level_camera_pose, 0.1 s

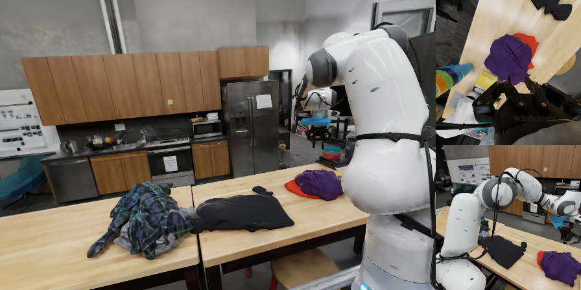R 539 313 945, 2 100 0, -66 1 75, 44. Camera 566, -2 26 97, 100 9 0
R635578486502600500434501575044

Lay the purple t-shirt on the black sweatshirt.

R637579490500600501435499576044
